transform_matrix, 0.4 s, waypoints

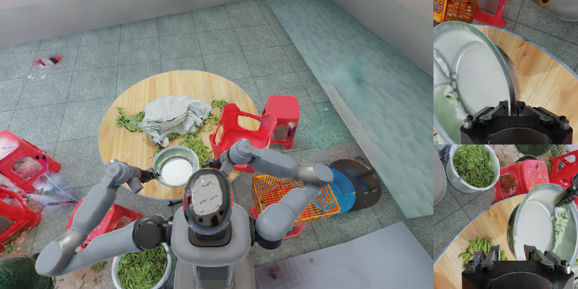R 332 45 278, 12 58 -81, 37 73 57, 38. L 340 290 213, 38 -34 -86, -45 74 -49, 11. Camera -191 -28 1330, 55 1 -84, 0 -100 -1
right matrix: -0.920 0.372 0.122 0.332 0.371 0.729 0.575 0.045 0.125 0.574 -0.809 0.278; gripper: 0.038
left matrix: -0.809 -0.450 0.378 0.340 -0.574 0.744 -0.342 0.290 -0.127 -0.494 -0.860 0.213; gripper: 0.011

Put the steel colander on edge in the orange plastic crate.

right matrix: -0.922 0.369 0.120 0.333 0.368 0.733 0.572 0.052 0.123 0.571 -0.812 0.269
left matrix: -0.815 -0.444 0.373 0.335 -0.565 0.752 -0.339 0.282 -0.130 -0.487 -0.864 0.215; gripper: 0.000
